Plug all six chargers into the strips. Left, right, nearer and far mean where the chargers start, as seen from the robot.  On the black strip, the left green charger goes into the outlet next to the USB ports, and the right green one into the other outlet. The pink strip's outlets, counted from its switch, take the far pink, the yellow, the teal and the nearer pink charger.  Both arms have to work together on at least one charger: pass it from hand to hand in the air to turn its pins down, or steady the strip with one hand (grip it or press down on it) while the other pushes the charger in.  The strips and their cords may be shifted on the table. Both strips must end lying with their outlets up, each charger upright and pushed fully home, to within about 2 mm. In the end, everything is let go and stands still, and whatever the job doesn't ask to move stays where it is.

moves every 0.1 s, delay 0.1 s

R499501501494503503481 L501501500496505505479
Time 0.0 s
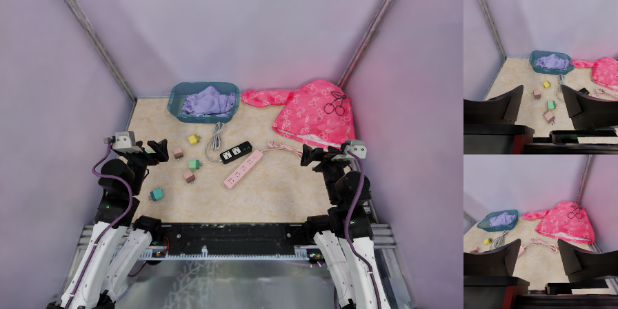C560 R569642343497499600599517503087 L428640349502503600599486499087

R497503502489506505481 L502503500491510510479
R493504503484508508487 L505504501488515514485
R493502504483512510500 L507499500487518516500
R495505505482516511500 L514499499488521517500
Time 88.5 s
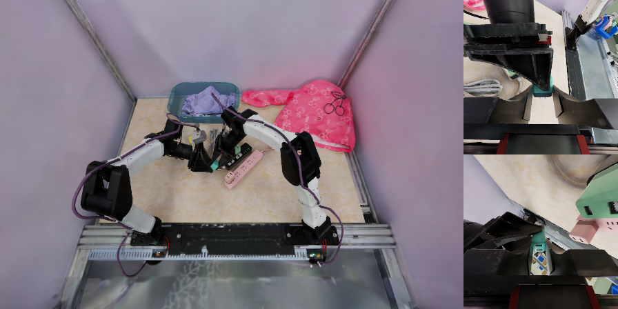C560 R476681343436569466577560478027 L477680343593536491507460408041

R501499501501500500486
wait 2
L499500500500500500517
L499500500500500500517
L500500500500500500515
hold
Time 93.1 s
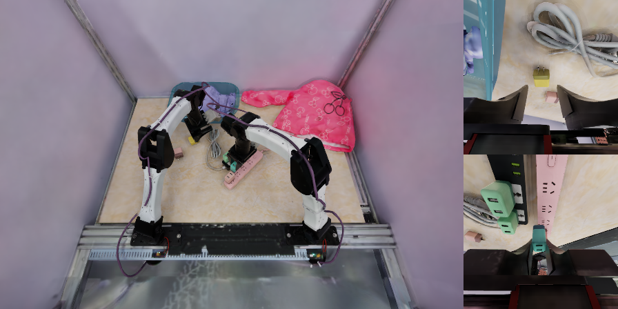C560 R500691347496600500574503433027 L449700395506599509546505411065

R505506498500502496490 L496494504503497504500
R505506498500501496490 L497495504503498503500
R504505498500501496490 L498496503502499503500
R503504498 L499497502
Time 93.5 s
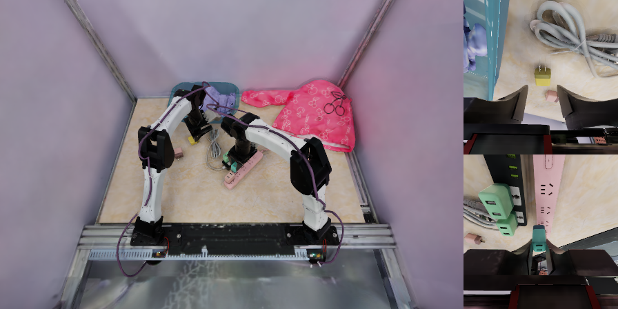C560 R500692347499600501573502432027 L449699395503599511547508412065

R502503498 L499497501
R502503498
R502502499 L499502498
R501502499 L500502498
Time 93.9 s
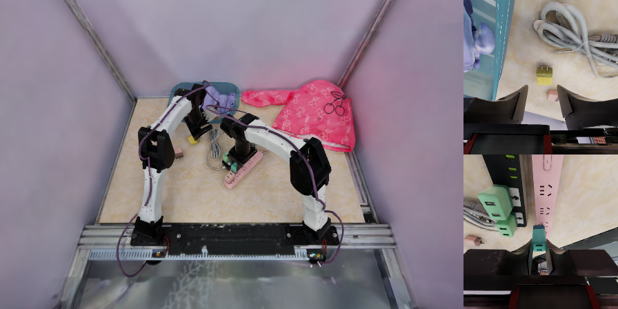C560 R501692347500600502573501431027 L449698396502599512547510412065

R501502499 L500502498
L500502498
L499502498
L500502498
L500502499
L500502499
L499502499
hold
L499502499
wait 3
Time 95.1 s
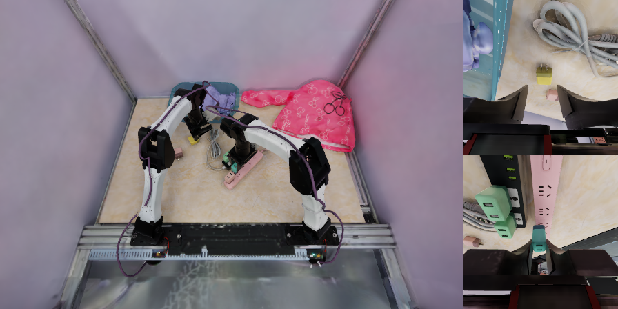C560 R501693347501600501573500431027 L449699396502599512547509412065

hold
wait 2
R499502497 L501506502501499499500
R498505494499500499490 L502513503
R498505494 L502518504
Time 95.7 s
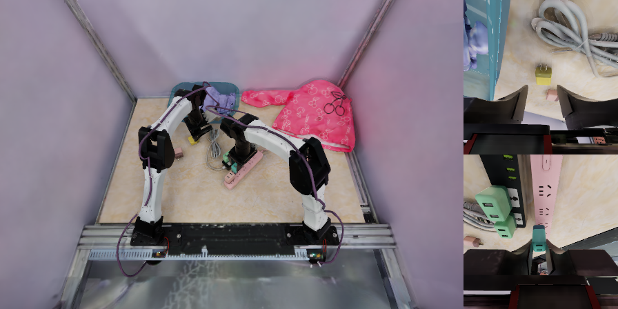C560 R501693347501600501573500431027 L448700395502599511547508412065

R497503495 L503516506
R498502497 L503514508503499498500
R498502498 L503512508503499498500
R499502499 L503509508503499498500
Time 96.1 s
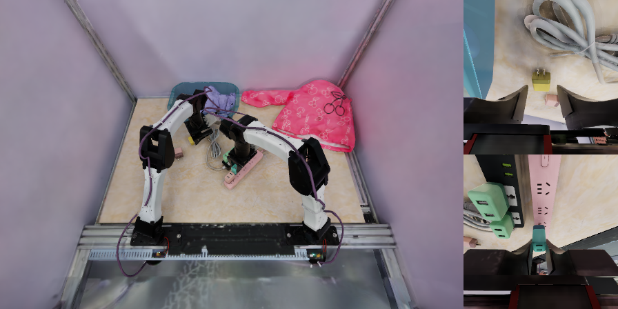C560 R501693346501600500573499432027 L448705394502600510547508412065

L504510506503499499500
L504511505
L503511505
L502509506
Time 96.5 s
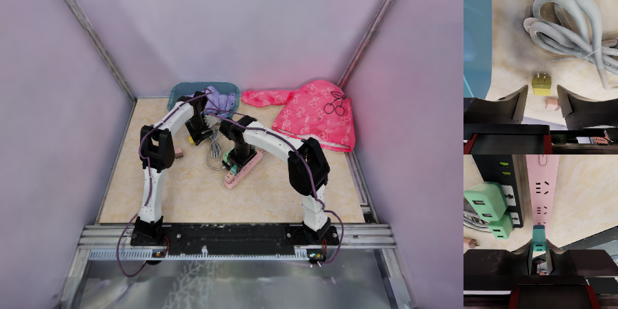C560 R501694345502600500573499431027 L448708395502599510547508412065

L502507506
L502505505
L502503504
L502503504
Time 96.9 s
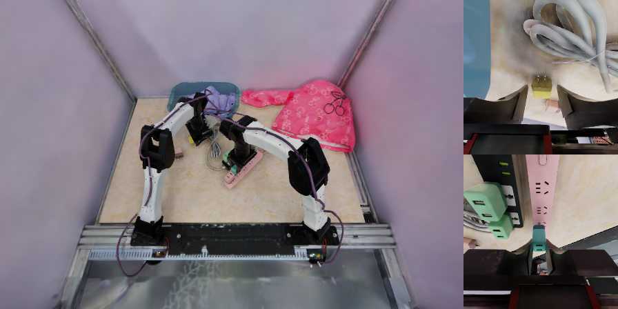C560 R501694345502600500573499431027 L448709395502599511547509412065

L502503504
L502503505
L501502505
L501502505
L501502504
L501502504
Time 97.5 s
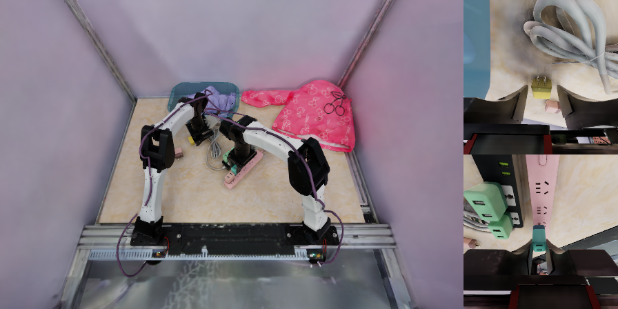C560 R501694345502600500573499431027 L449709395502599512548509413065

L501502502
hold
hold
hold
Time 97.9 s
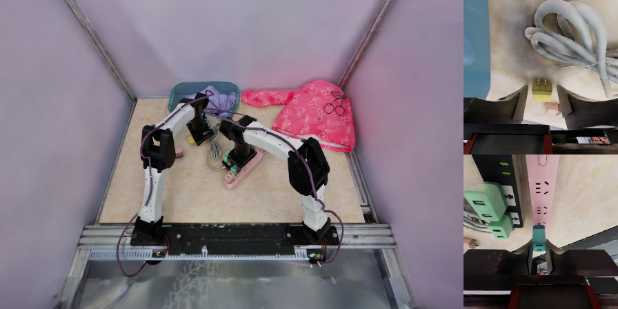C560 R501694345502600500573499431027 L450710396502599512548510413065

hold
R500503500499499500490 L499500500500500500461
R500507500498499499490 L499501500500500500461
R501509499 L499501499500500500473
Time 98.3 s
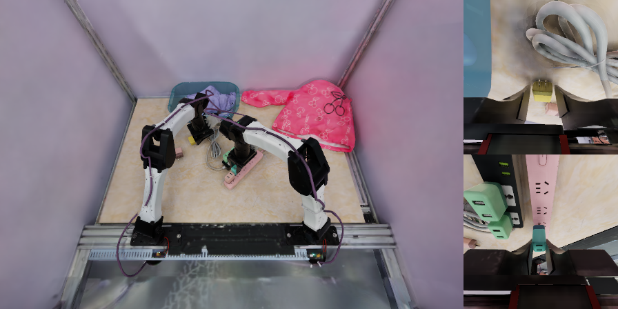C560 R501694345502600499573498431027 L450711397503599513548510413042

R501509499498500498490 L498500497499500500485
R500506500 L498501497499500500485
R500503500 L498501497499500500485
L498501497
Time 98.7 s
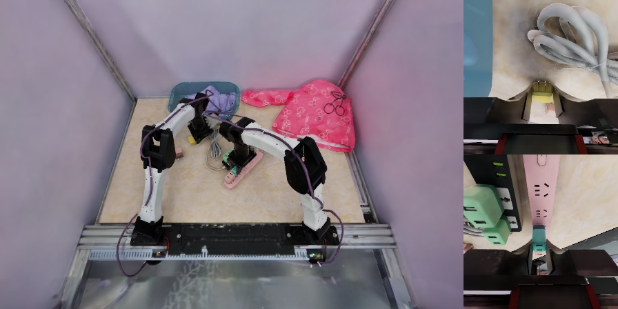C560 R501697345504600498573496431027 L450711397503599513548510413042

L498501497
R501504500 L498501497
R501508500500499500490 L498501497
R500515500501499501490 L500486493497496498490
R500520500 L502474490496493496490
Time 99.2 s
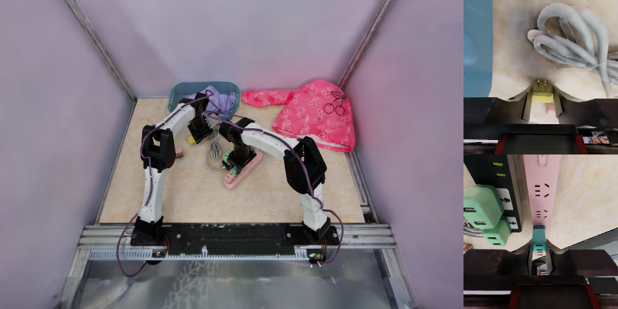C560 R501698345503600498573496431027 L450711397503599513549510413042

R500521501 L502471490496492496490
R499523501 L505465486494489493490
R500527501 L506466483493487492490
R500531501 L506468479491486492490
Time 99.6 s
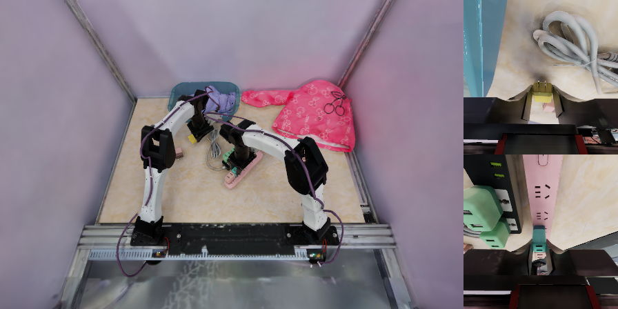C560 R501699345502600500573498431027 L451705396505599512557507418042

R500530502 L504471478491486492490
R500530502 L503475479491488493490
R499530502 L502478480492490494490
R499530502 L502477482493491494490
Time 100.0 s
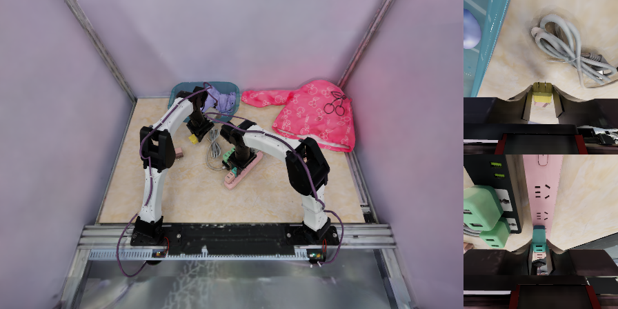C560 R501699345501600500573499431027 L453702392509599508566500425042

R499530502 L503477484494492495490
R500530502 L503476485495493495490
R500530502 L503474486496493495490
R500530502 L502477487496495495490
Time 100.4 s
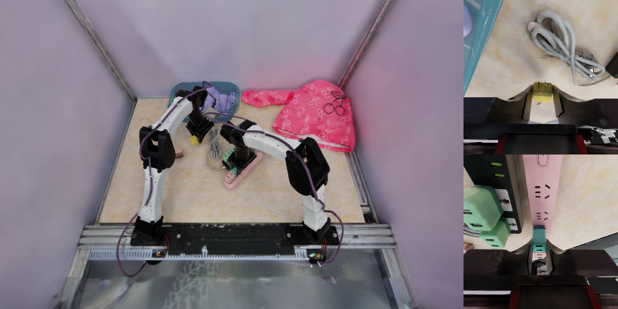C560 R501699345501600500573499431027 L454701390510599505571496430042

R499530501 L501477489497497496490
R500530502 L500477492498498496490
R500530502 L500477493499499496490
R500530502 L500478494499499496490
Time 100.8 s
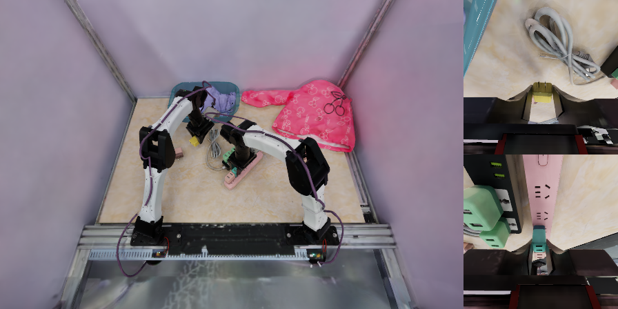C560 R501699345501600500573499431027 L455700389511599503573494431042

R500530502 L499479493499499497490
R499530502 L498481494
R500530502 L498484495
R500530502 L499487496
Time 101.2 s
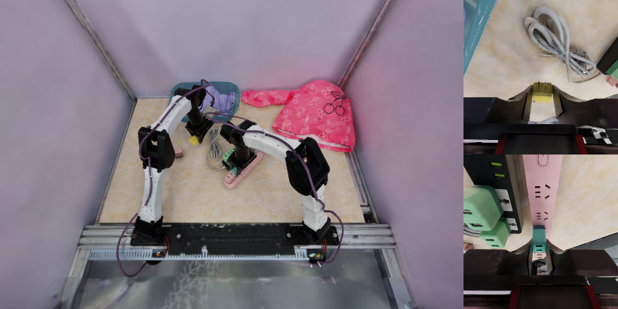C560 R501699345501600500573499431027 L454698388513599501573491433042

R500530502 L500487499
R500530502 L501490501
R500530502 L501495502
R500530502
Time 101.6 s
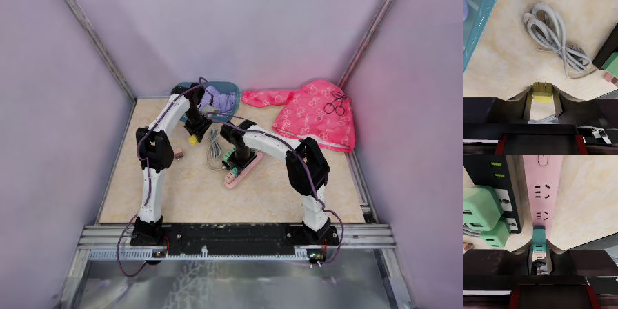C560 R501699345501600500573499431027 L454694387514599502573491432042

R500530502 L501504501
R500530502 L500504501
R500530502 L500504501
R500530502 L500504501
R500530501 L500504501
R500530502 L500504501
R500530502 L500504501
R500530501 L500504501
R500530502 L500504501
R500530502 L500504501
R500530502 L500504500
R500530501 L500504500
R500530501 L500504500
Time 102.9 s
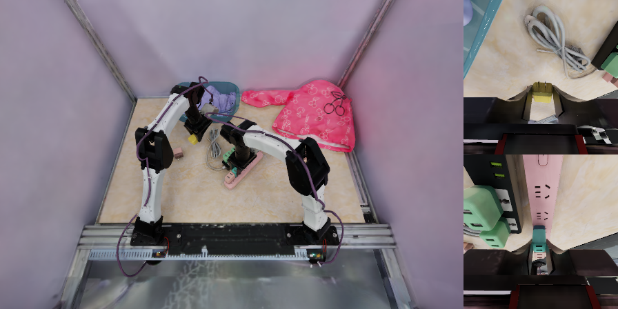C560 R501699345501600500573499431027 L454694388514599503573492432042

R499530502 L500503499
R500530502 L500503499
R500530502 L500503499
R500515501499500500490 L505498489495494498490
R500500500 L511492479491488496490
L510491480491488496490
